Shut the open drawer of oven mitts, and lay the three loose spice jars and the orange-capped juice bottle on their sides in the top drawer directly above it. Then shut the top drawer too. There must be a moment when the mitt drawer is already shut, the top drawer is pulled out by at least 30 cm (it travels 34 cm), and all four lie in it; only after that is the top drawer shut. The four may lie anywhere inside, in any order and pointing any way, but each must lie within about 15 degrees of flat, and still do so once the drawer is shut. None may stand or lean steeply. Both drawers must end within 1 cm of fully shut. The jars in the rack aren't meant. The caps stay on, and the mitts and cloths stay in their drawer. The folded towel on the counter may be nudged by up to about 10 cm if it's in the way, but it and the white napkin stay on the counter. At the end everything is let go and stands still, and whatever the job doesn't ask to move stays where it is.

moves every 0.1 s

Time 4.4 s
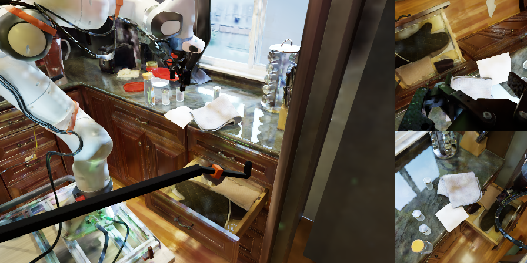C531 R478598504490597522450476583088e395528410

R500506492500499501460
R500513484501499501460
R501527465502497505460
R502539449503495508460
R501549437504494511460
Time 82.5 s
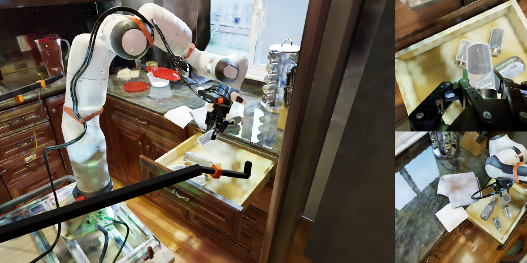C531 R513649483464588469450510586042e446537447

R525536438499499518490
R525545444499498517490
R526552448498498517490
R524560461498497516490
R521565473498497515490
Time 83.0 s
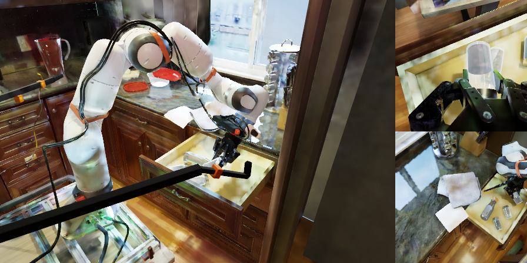C531 R518666461450580467451505587042e459546447

R518561488499497512490
R516555498499497509490
R515544504500497506490
R515537506501497504490
R515529507502497502490
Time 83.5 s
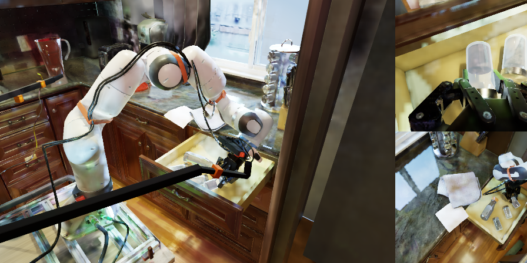C531 R519688457441573464450502587042e472561451

R515524507502497501490
R514515507503497500490
R513508507503497500490
R512503507503497500490
R512501506503497501490
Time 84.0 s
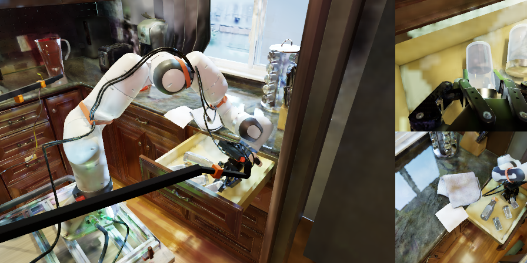C531 R520693457441573464450502587042e474564451

R511500506502497501490
R511501506502497501490
R508501505
R504501504
R501500502
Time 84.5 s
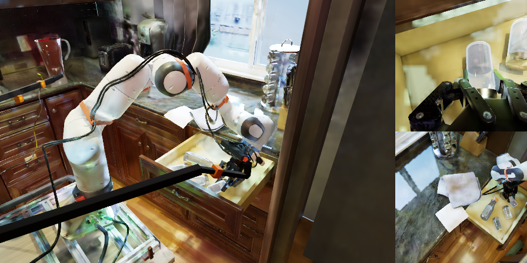C531 R523693458443574464448501585042e475566452

R499498500
R499498499
R499497499
R499498499
R499499499
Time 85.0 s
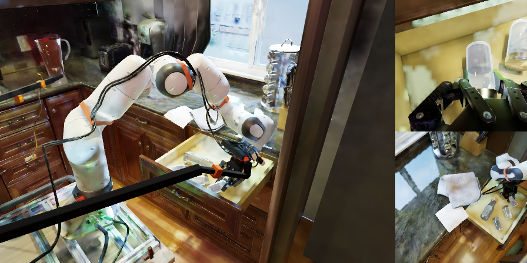C531 R523693458442573464448500585042e475567452

hold
hold
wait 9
R499499500500500500518
R499498500500500499518
R499498500500500499518
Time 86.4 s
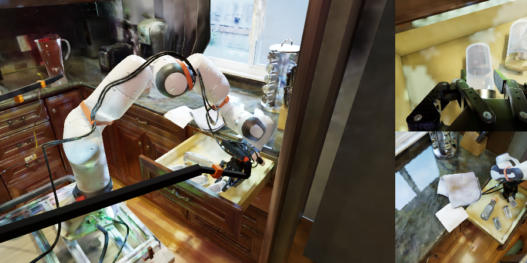C531 R523693458442573464448500585049e476567452

R499498500500500499511
R500489501
R502480502
R500460502502502499500
R496444503503504499500
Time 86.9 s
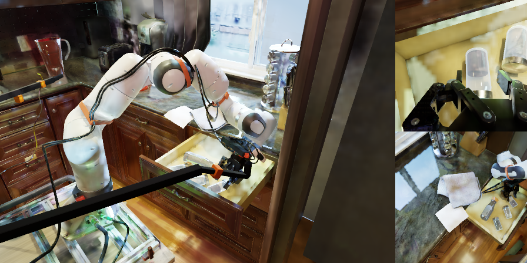C531 R523687458442573464448501585060e473562450

R472439501507510497460
R448440501511516495460
R424448499515520494460
R411456498516522492460
R405462496517523489463
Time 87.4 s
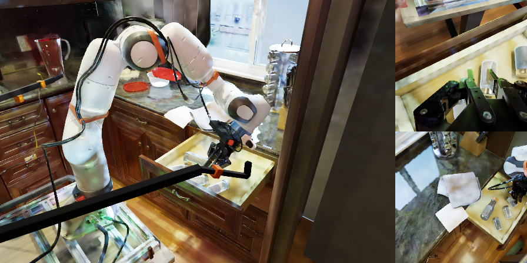C531 R506667457440578483462491592023e454542441

R403466495517523488473
R410470483520518484482
R419472472523513480492
R451489458524502476500
R479505451523492473500
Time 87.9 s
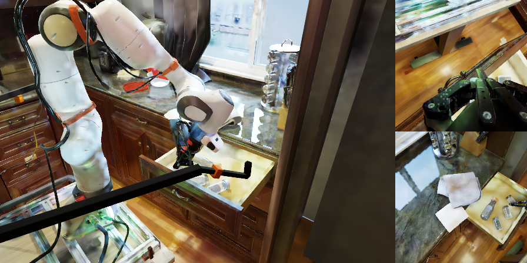C531 R479658448450586507473477594000e419526427

R499530460518490476500
R508550470513491482500
R510555482507493489500
R511555491504496494500
R515542499503499497500
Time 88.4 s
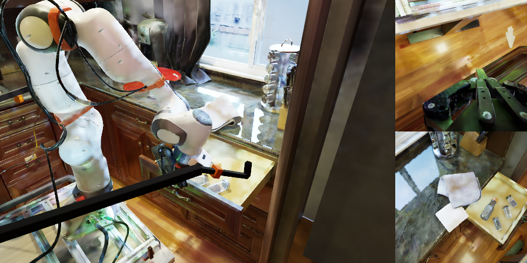C531 R475673436468593516457470585000e413525423

R519531504
R525518512
R532509519
R538504527503502497500
R542503532504502495500
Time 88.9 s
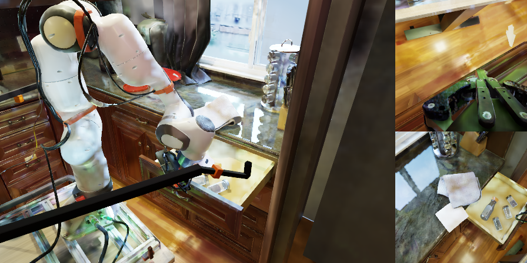C531 R478679440468593517456469584000e422526425

R548504541509501491500
R553506548513500488500
R500500500500500500500
R500500500
R498500496
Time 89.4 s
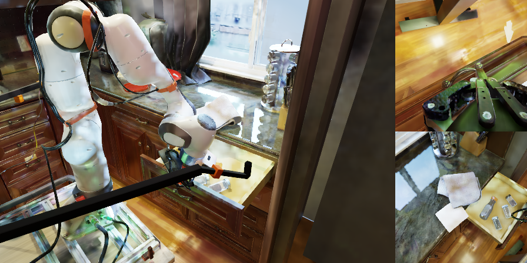C531 R480679446470593520454467582000e425526427

R502498498
R507496499
R509496500
R509495500
R509495500
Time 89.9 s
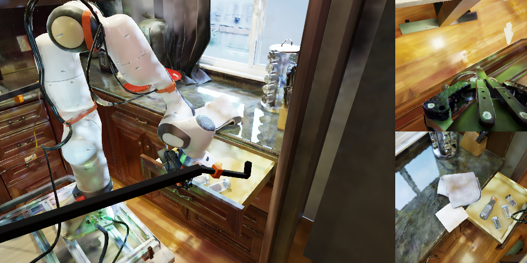C531 R479680446469593519454468583000e424526427

R509496500
R508497500
R506498500
R503500500
hold
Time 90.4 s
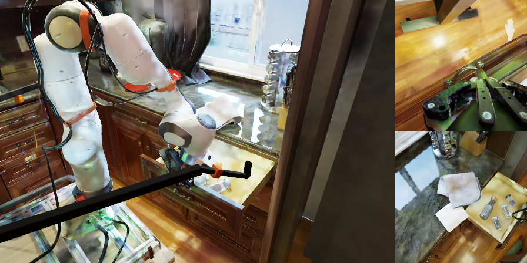C531 R481678446471594520455468584000e424526426

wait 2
R502501503
R505501506
R508502511501499500500
R511502515502499500500
R516503523505499497500
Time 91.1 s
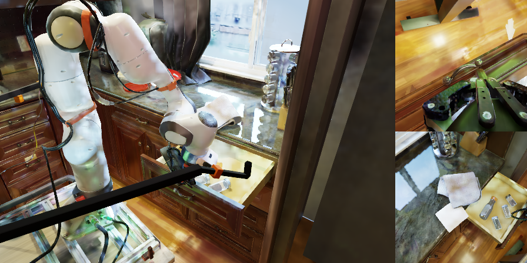C531 R483678447472594519454469583000e424526427

R523504531508500494500
R532504541512499491500
R538505547513499488500
R545505554515499486500
R549506558516498484500
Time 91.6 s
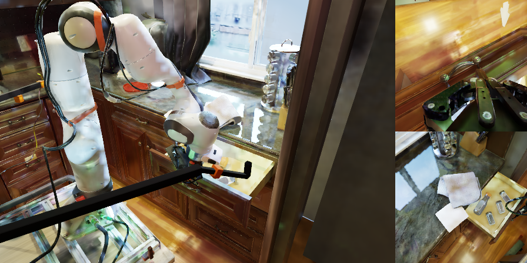C531 R492678460481592533451462578000e429528430

R551506561516498483500
R553506561516498482500
R553507560515499482500
R553507559515499482500
R554508558515499482500
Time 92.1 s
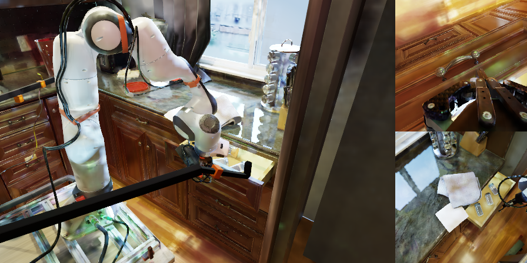C531 R507678481497585552442456569000e438531437

R554508557515499482500
R554508557515499483500
R555508557515500483500
R553508554515500484500
R551508551515500484500
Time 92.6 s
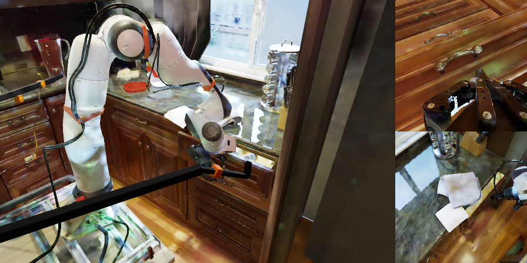C531 R522678501511573567433456559000e448537444

R543508542512500487500
R537508534510501489500
R528508525506501493500
R522508518504501495500
R517508515502501497500
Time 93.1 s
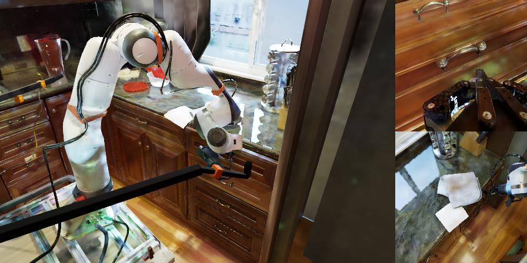C531 R532678512517565574428456554000e455543448

R515508513501502497500
R514507513501502498500
R514507513
R514507513
R513507513
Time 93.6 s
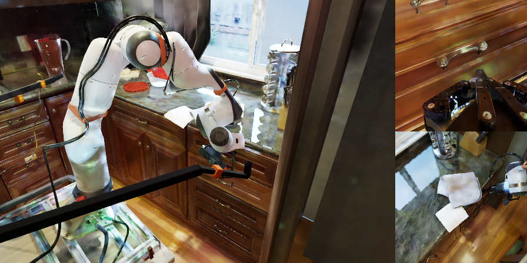C531 R534679514517564575427457553000e456544448

R513507513
R513507513
R513507513
R513507513
R513507513
R513507513
R513507513
R513507513
R509505504
R506503495500502498500
R498497479499502498500
R490492463498502497500
R480483452496501497540
R468475446494499497540
R463469450493498498540
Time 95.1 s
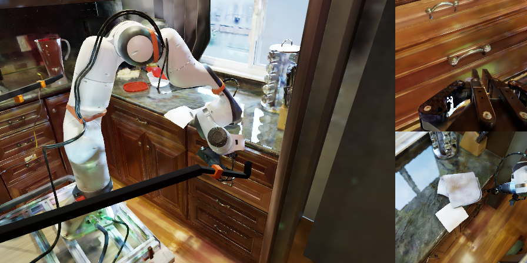C531 R533675503519566573427460555017e452540444

R461467456492498498540
R465472465493499499540
R470479471493499500540
R478489479495500500540
R485497484496501500539
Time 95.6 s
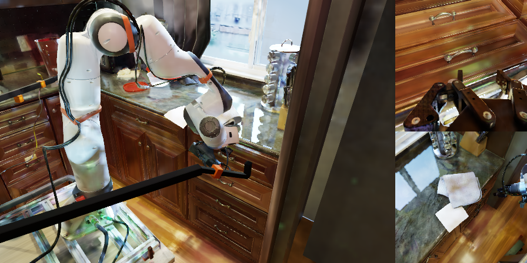C531 R525665495518569570425464555062e439532438

R489503487496501500530
R492506488496501500521
R493506489496501500512
R494505490497502500500
R495503492
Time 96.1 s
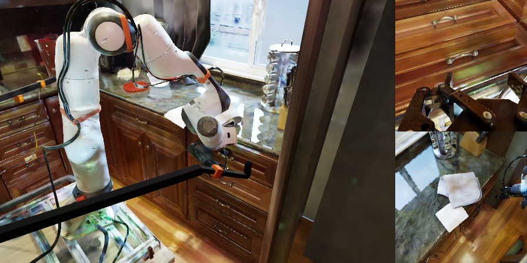C531 R523666493518571568425465556088e438531437

R496501495
R498499498
hold
hold
hold
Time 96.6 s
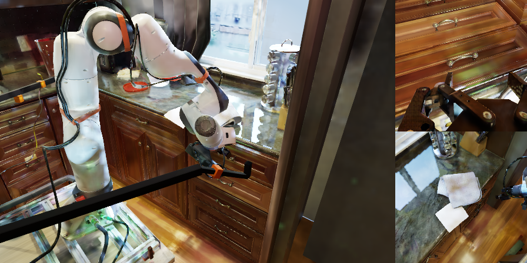C531 R522666492518572567425466557088e437531437

hold
hold
hold
hold
hold
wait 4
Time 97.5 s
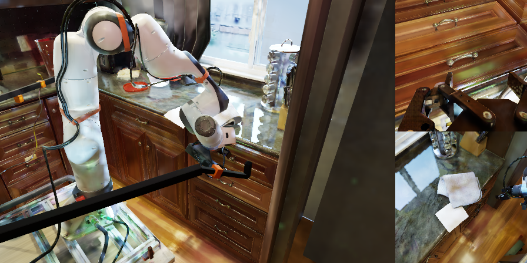C531 R522666492519571567426465557088e437531437

hold
hold
hold
hold
hold
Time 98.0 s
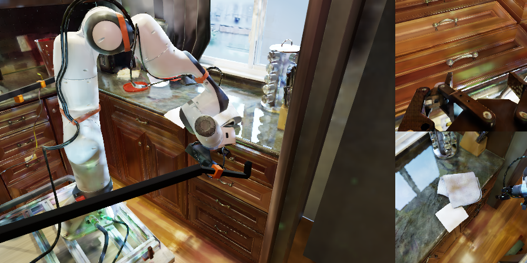C531 R522666492519571567426465557088e437531437

hold
hold
hold
hold
hold
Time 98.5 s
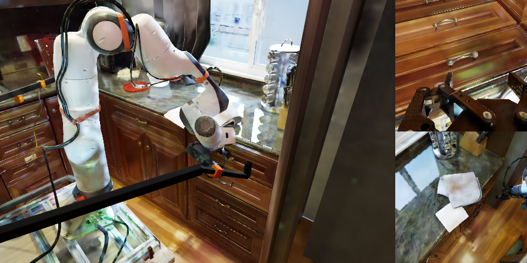C531 R522666492519571567426465557088e437531437

done
